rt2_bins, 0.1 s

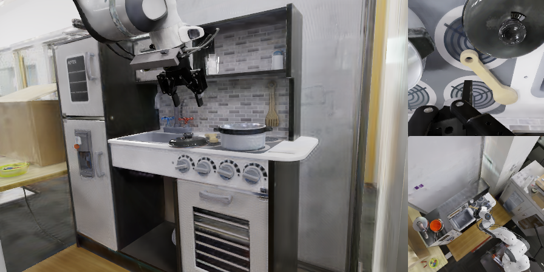R 696 -26 120, 43 3 -90, -6 100 0, 77. Camera 114 -472 145, 81 56 -16, 56 -83 -4

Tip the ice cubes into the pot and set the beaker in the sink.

0 135 124 144 130 117 136 37
